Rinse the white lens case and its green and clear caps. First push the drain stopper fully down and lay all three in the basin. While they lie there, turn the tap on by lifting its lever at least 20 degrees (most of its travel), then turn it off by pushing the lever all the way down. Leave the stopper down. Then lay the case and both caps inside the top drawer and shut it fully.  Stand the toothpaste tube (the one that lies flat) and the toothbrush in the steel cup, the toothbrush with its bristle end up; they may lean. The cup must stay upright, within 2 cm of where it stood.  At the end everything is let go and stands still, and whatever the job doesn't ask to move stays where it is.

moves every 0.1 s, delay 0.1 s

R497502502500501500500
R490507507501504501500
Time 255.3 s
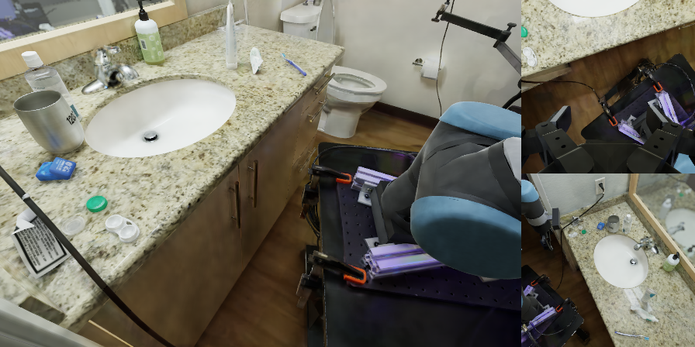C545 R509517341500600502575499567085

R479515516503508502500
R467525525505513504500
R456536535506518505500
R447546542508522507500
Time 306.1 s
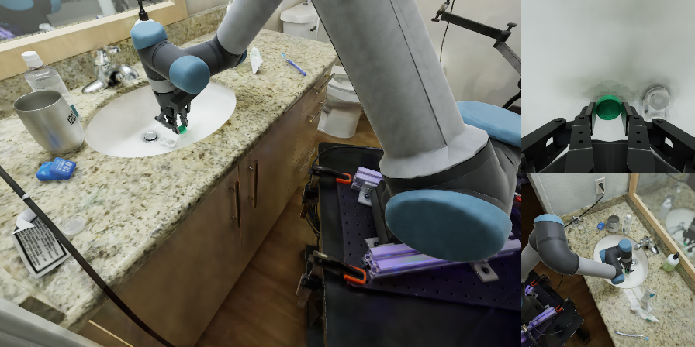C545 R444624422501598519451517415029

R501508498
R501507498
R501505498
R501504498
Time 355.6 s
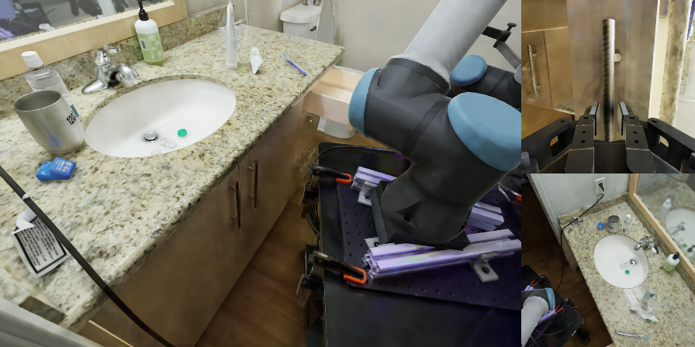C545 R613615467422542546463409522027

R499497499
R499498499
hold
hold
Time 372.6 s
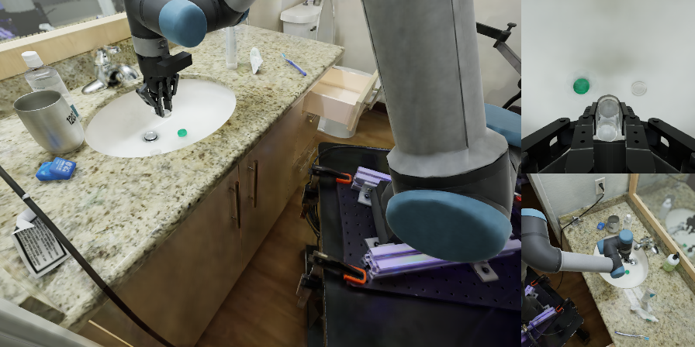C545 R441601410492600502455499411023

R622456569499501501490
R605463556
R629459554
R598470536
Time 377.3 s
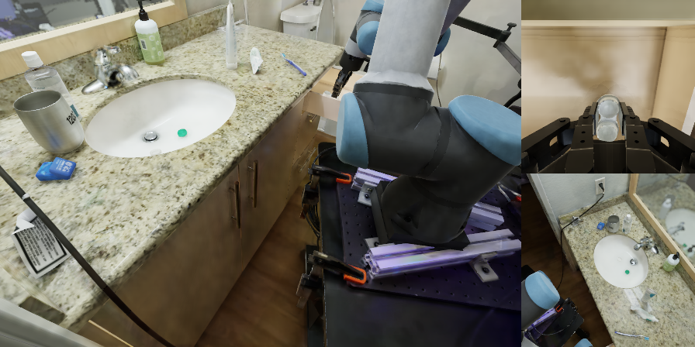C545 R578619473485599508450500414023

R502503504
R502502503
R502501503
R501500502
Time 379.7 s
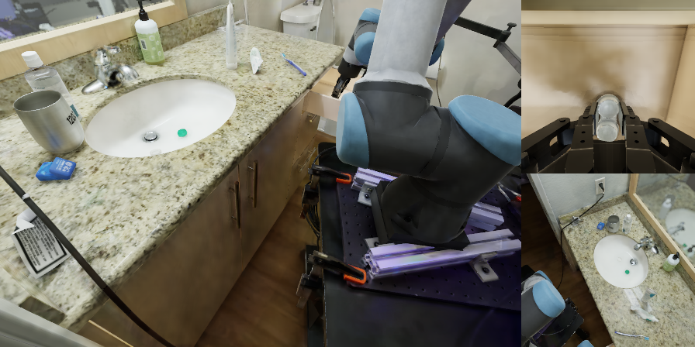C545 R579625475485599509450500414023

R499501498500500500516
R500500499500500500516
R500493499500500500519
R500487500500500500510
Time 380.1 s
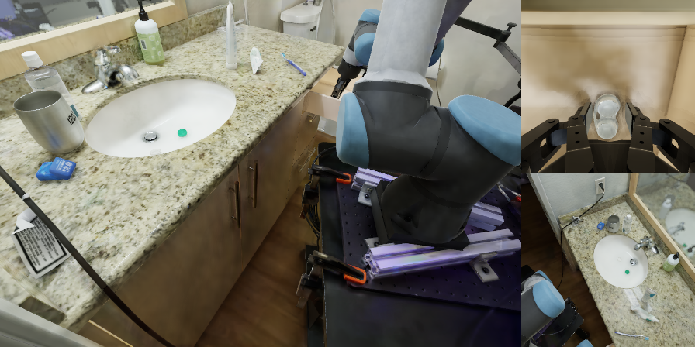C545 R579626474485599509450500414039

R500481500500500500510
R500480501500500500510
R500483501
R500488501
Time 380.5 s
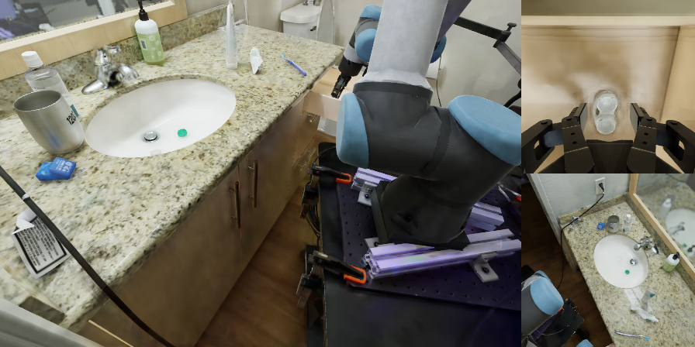C545 R579623474485599509450500414049

R501492502
R501494502
R501495502
R501495502
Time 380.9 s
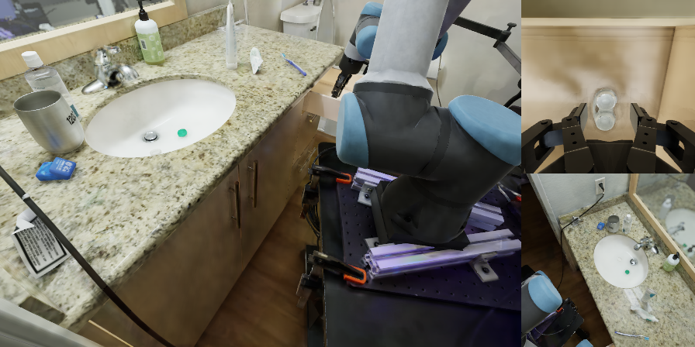C545 R579622474485599508450500414049

R501496502
R501497502
R501498502
hold
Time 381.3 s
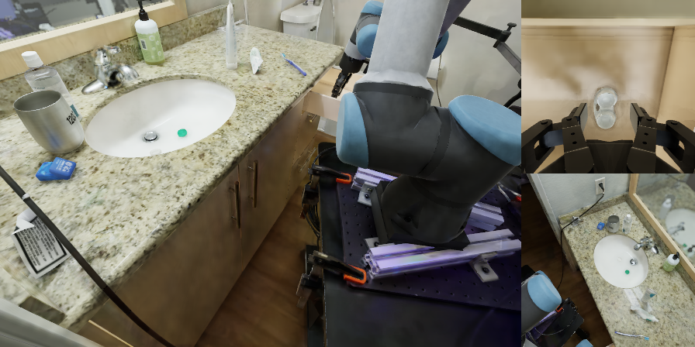C545 R579621474485599509450500414049

hold
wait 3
R498496499
R494482496
R487461491499500499500
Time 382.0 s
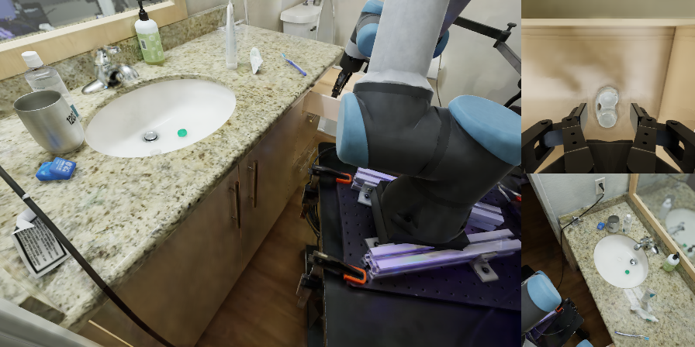C545 R579620474485599509450500414049

R478437483
R470415472498500498500
R462396458498500497500
R457383443498500497500
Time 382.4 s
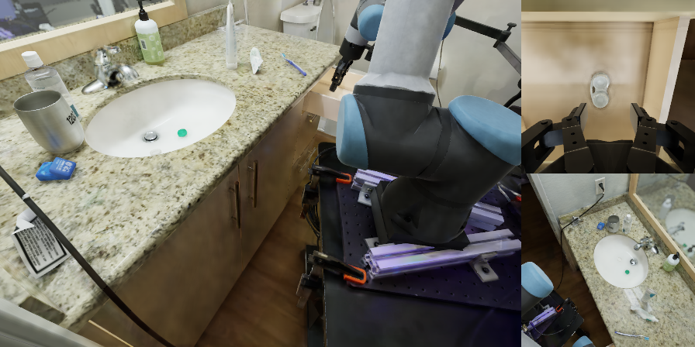C545 R575606472486599509450500414049

R465408450499500497500
R464405438499500497500
R464406427499500497500
R462402413498500497500
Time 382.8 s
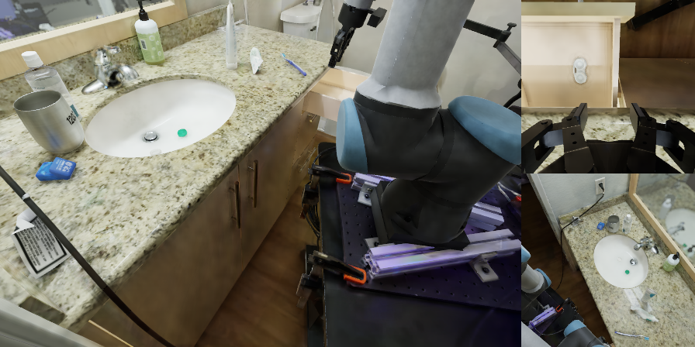C545 R566581460489599508450501414049

R470424427499500497500
R472429421499500497500
R476437419499500497500
R478442417
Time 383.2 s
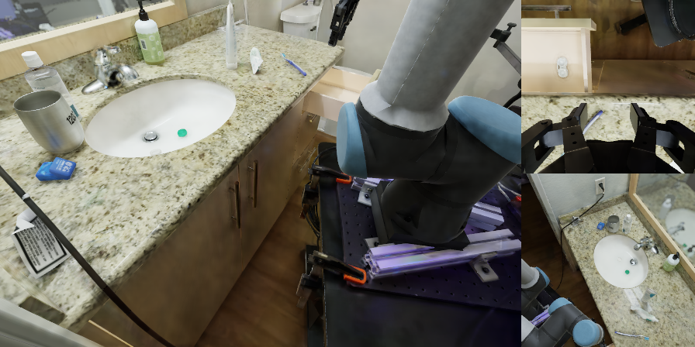C545 R558559442491599507450502413049

R482451422
R487465438
R492479457
R495489474
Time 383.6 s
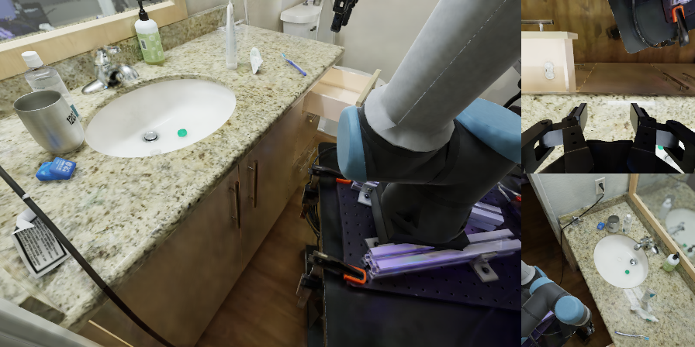C545 R553546424492599507450502413049

R497496485
R499500492
R499502495
R500503497
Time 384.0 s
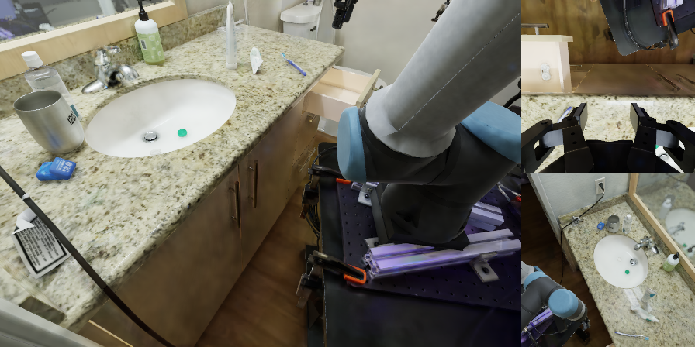C545 R552544420492599507450502413049

R500503498
R500502498
hold
hold
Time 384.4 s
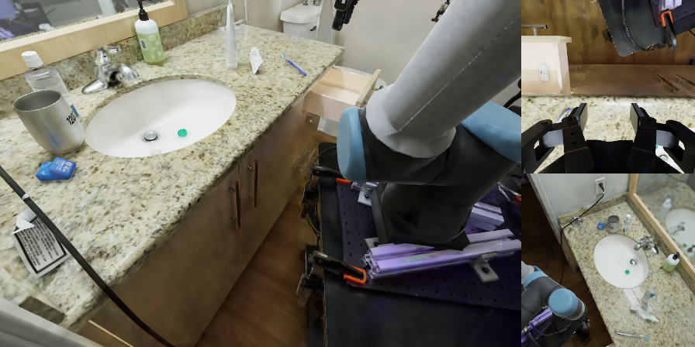C545 R552545419493600507450502413049

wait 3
R497501504500500499500
R488504512
R474509524500500498500
R455516538501500497500
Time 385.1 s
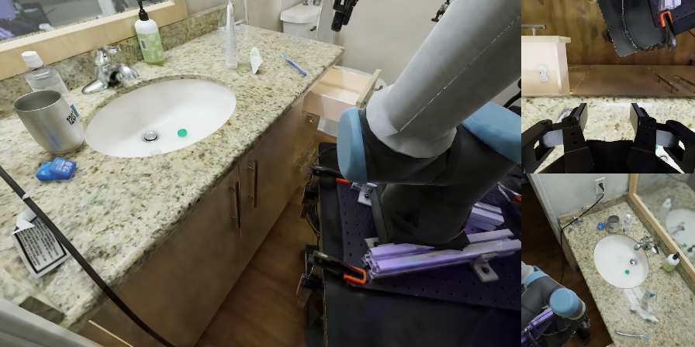C545 R551545419493600506450502413049

R431527550501500496500
R406540557502500495500
R380556557503500495500
R399548543503500496500
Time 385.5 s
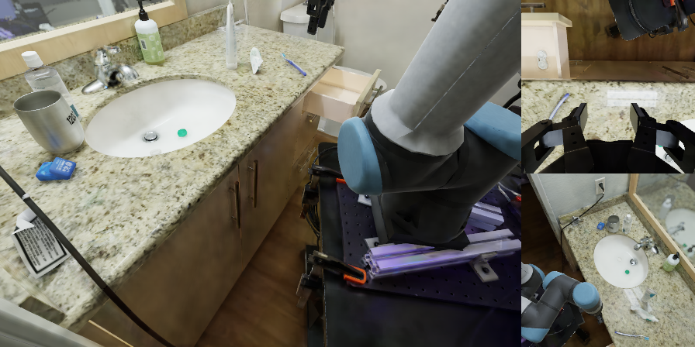C545 R537551430496600506450504413049

R381562534504500496500
R411548521503500498500
R389564513504500498500
R369581500505500498500
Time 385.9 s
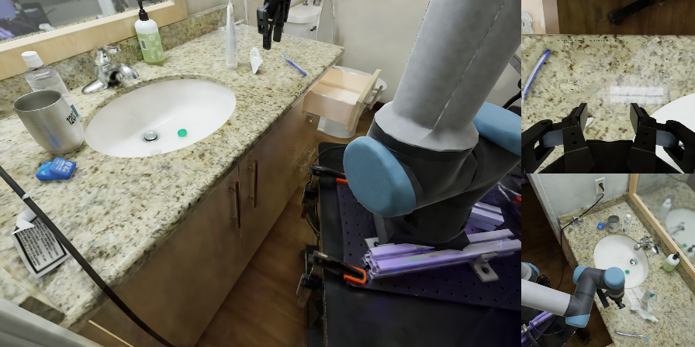C545 R511565439500600509450507414049

R391569497504500498500
R377584482505500499500
R409564483504500499500
R399576470505500500500
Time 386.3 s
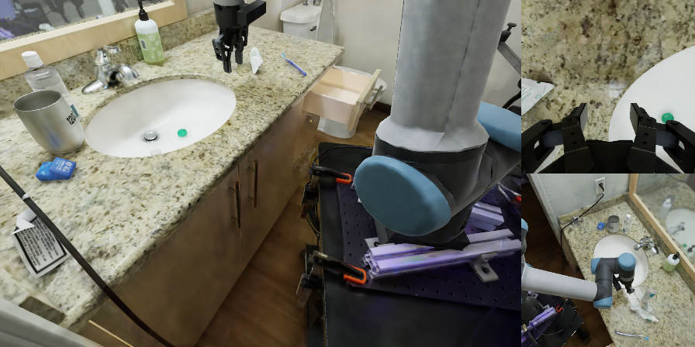C545 R484582438502599512450511414049

R395585458505500500500
R416569464504500501500
R417572456504499501500
R429566456504499501500
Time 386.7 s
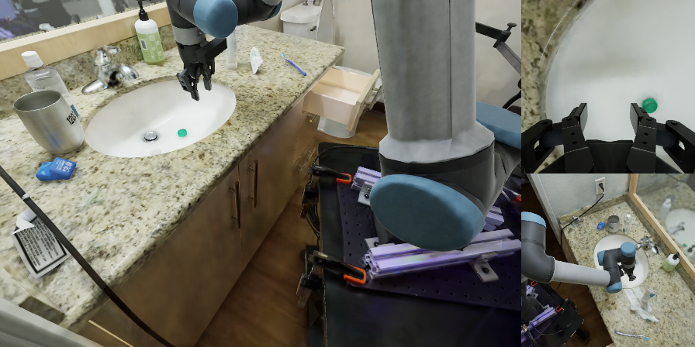C545 R461600430502599515450514414049

R443555462503500501500
R460540473
R475525484
R486513492
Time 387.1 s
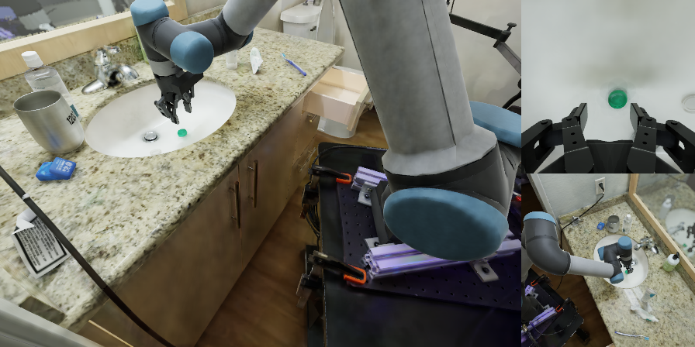C545 R447613421501598518451516415049

R493507497
R496503500
R497502501
R498501501
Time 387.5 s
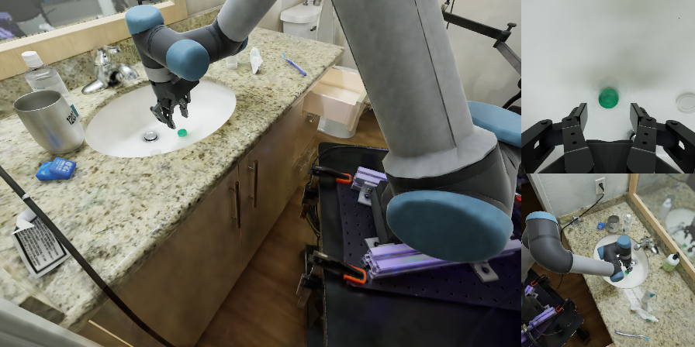C545 R445616419501598518450516415049

hold
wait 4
R500505501
R500511502
R500517504
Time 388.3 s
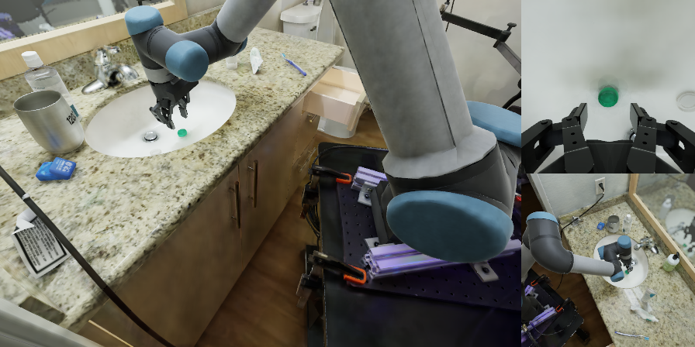C545 R444616419501598518450516415049

R500521505
R500523505
R500524506
R500523505
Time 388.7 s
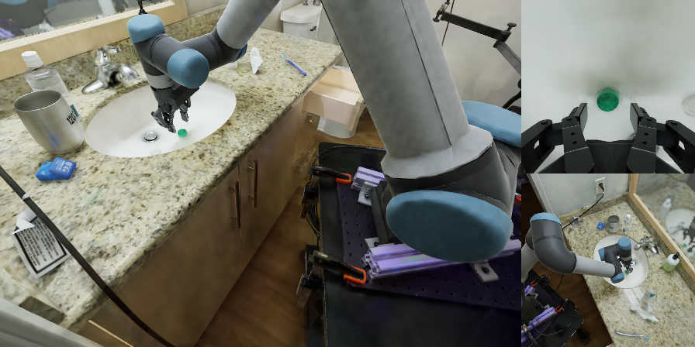C545 R444621420501598518450516415049

R500519505
R500515504
R500510503
R500507502
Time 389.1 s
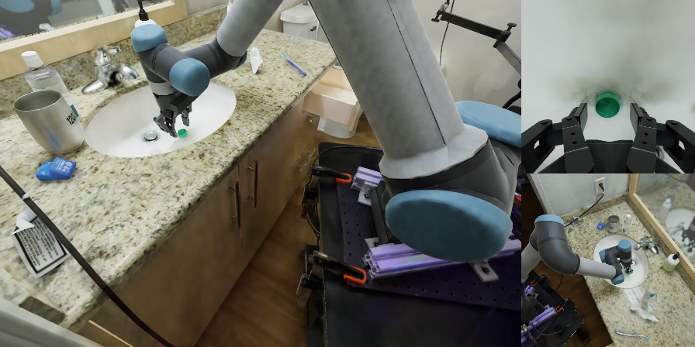C545 R444626421501598519450517415049

R500504502
R500503501
R500502501
hold
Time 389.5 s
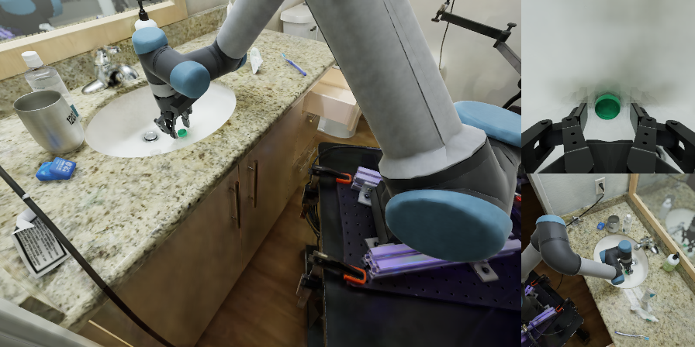C545 R444627421501598519450517415049

hold
hold
R500500500500499500466
R500500500500499500466
R500500500500500500466
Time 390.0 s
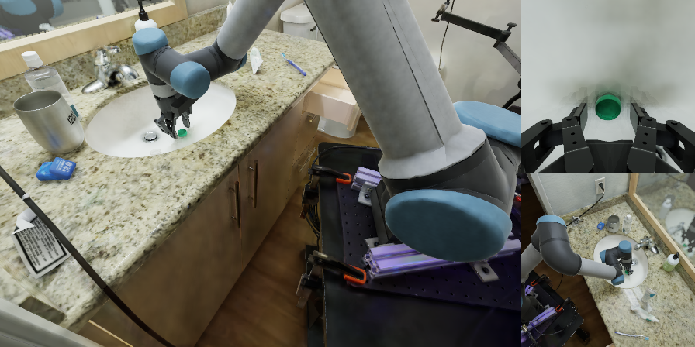C545 R444627421501598519450517415049

hold
R500500500500500500480
R500500500500500500485
R500500500500500500485
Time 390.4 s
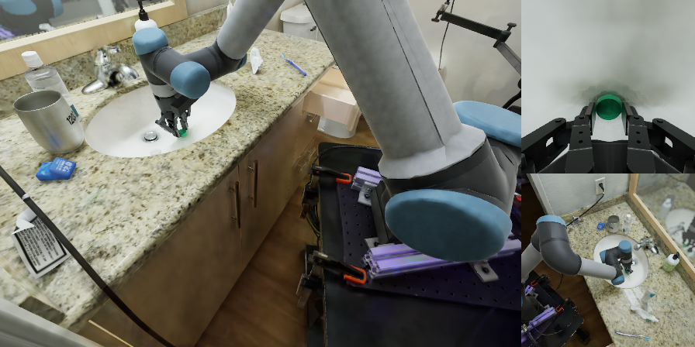C545 R444627422501598519451517415029

R500500500500500500485
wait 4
R500494499
R500489497
R500483497
R500478496
R500479496
R500478496
R500477497
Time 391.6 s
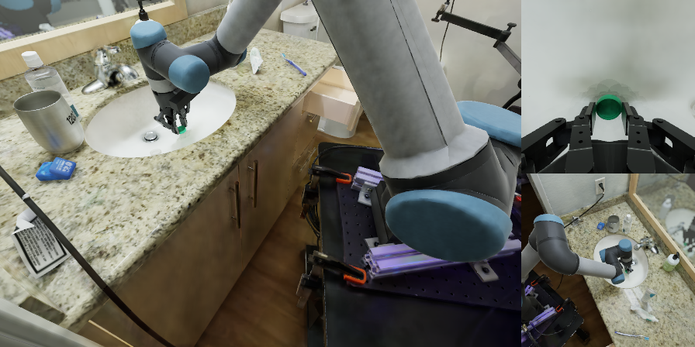C545 R443623421501598518451517415029

R500479497
R500478497
R500477498
R500475498
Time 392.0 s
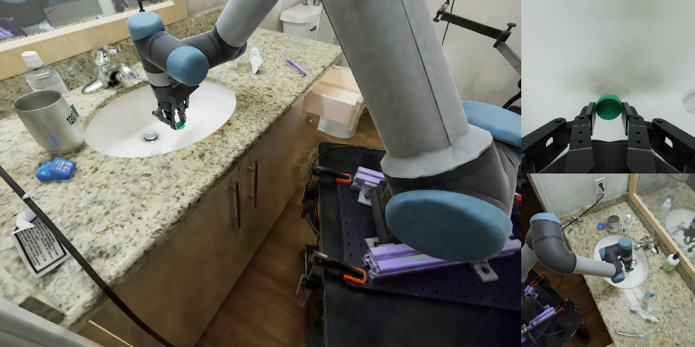C545 R444619421501598518451516415029

R500473498
R500472499
R499471499
R499471499
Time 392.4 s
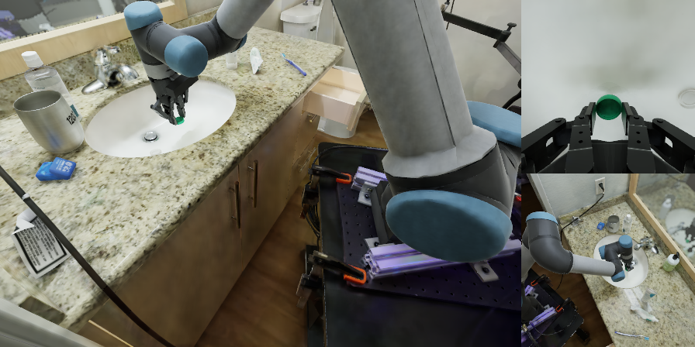C545 R444614420501598518451516415029

R499472500
R499478500
R499484500
R498489500
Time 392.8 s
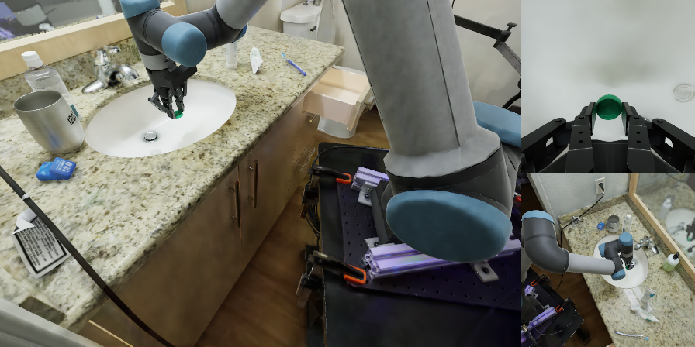C545 R444608420501598518451516415029

R498492500
R499494500
R499497500
hold
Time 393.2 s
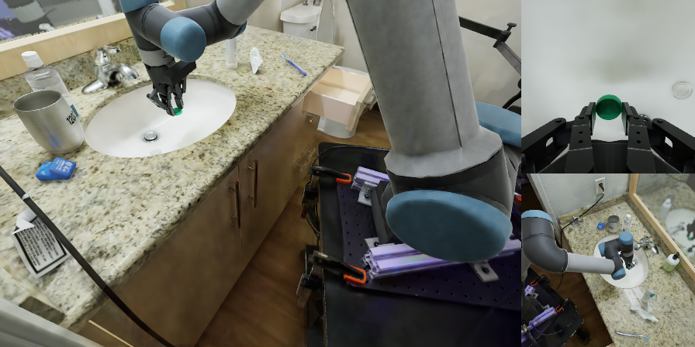C545 R444606420501598518451516415029

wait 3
R505497505
R521486518499500500490
R546469537497500499490
R579450556495500500490
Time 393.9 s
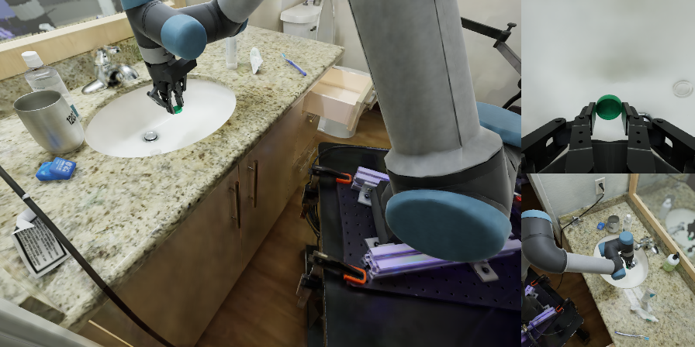C545 R445604422501598519451516415029

R613432570493500500490
R598443557494500500490
R621434557493500501490
R592452539495500501490
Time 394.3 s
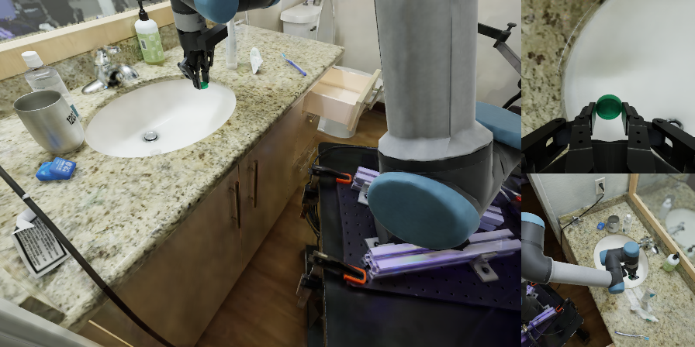C545 R466590437501599514451513414029

R619441537494500503490
R592456525496500502490
R620445521495500504490
R593459513496500503490
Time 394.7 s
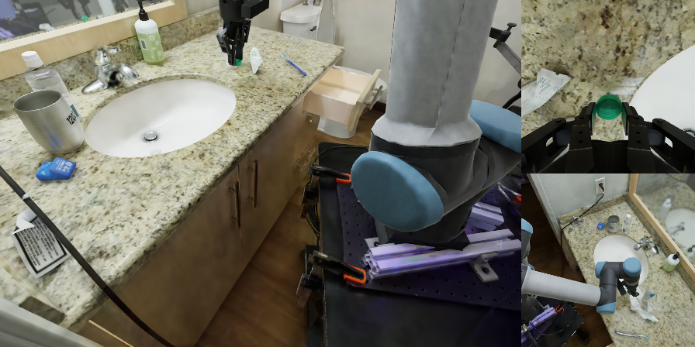C545 R491577447499599510450508414029

R619449506496500505490
R635444495496500506490
R612455492497500505490
R619454480498500506490
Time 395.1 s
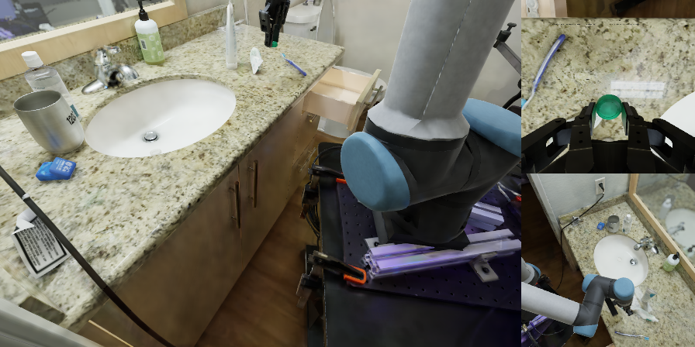C545 R518564450495600508450504413029

R616457469499500507490
R613459460500500508490
R603465455501500508490
R583473456501500507490
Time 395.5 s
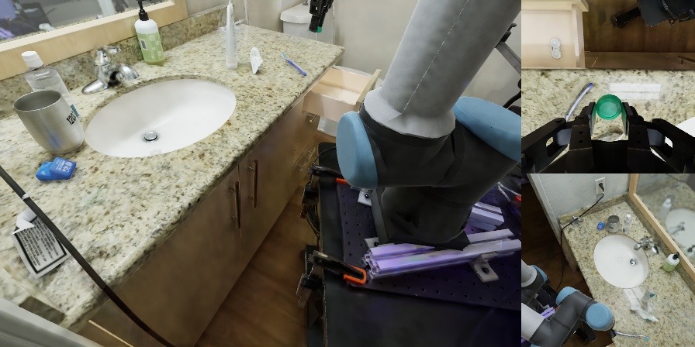C545 R547552444490599507450501413029

R559482464501500505490
R537490475501500503490
R521496484
R510500491
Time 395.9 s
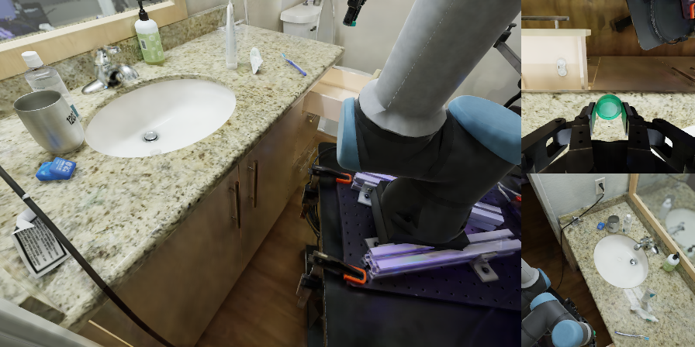C545 R563546436485599508450500414029

R505502495
R502503497
R501503498
R500503498
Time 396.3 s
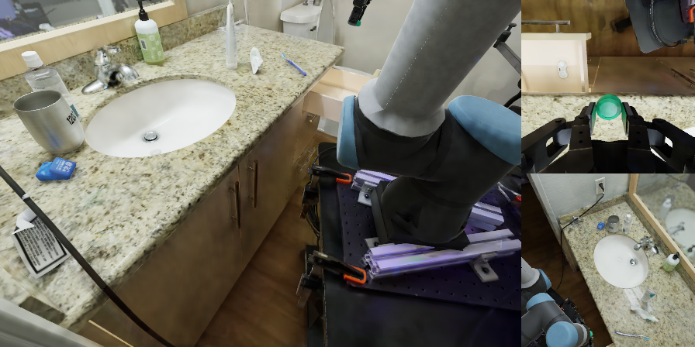C545 R565546435485598509450500414029

R500502498
hold
hold
hold
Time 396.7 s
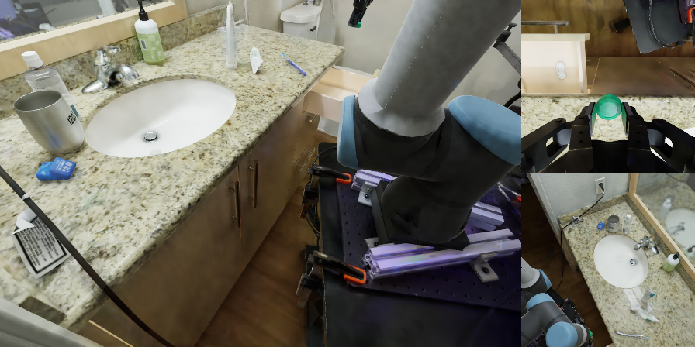C545 R565546434485598508450499413029

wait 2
R501502505
R504508517
R508518534
R513531555501500501490
R519546575
